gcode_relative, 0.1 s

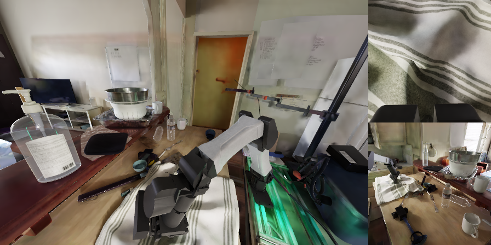R 346 311 23, 35 19 -92, 51 -86 2, 0. Camera 284 500 473, 20 -91 -37, -97 -23 4

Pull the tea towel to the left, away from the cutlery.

G91 G1 X-0.4 Y1.6 Z-0.2
